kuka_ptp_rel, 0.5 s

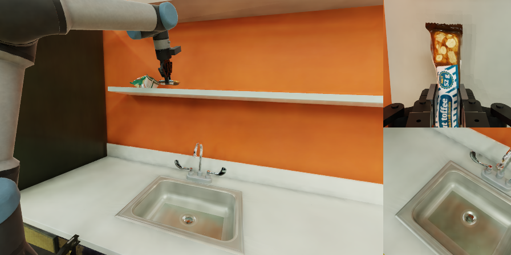R joints -201 -80 61 -97 -79 69, 664 -67 563, 45 2 -89, -89 -3 -45, 18. Camera -128 -468 456, 94 30 -17, 31 -95 5

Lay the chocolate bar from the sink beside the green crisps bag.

PTP_REL {A1 -0.07, A2 -0.14, A3 0.19, A4 -0.04, A5 -0.12, A6 -0.17}
GRIP(0.0)
